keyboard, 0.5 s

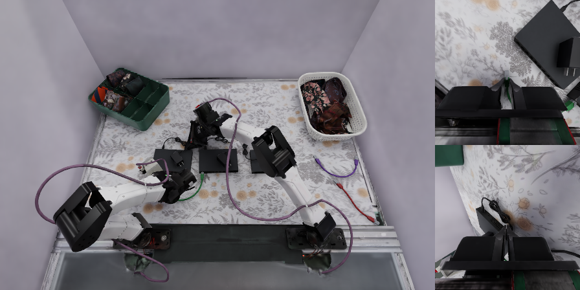R -148 935 564, -69 71 14, 72 68 13, 0. L -234 931 368, -47 71 52, 73 -1 68, 11. Camera 950, -2 85 52, 100 2 0

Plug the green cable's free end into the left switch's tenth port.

R> f1 s4 L> d9 r22 w2 k1 e3 l1 x11
